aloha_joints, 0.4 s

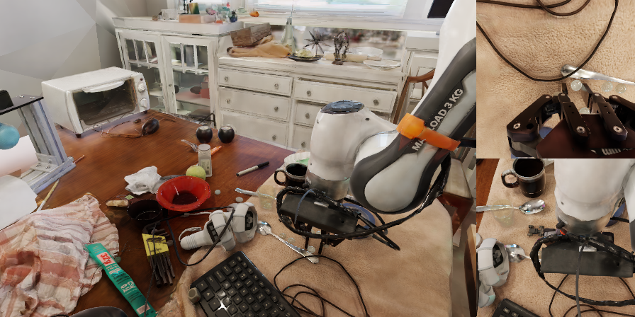R joints 12 15 -5 -146 1 161 96, 445 59 23, 0 0 -100, 100 0 0, 29. Camera 362 541 538, 45 -73 -52, -85 -52 0
[0.218, 0.264, -0.085, -2.555, 0.018, 2.818, 1.678, 0.33]

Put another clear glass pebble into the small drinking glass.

[0.203, 0.308, -0.074, -2.534, 0.033, 2.848, 1.661, 0.00]
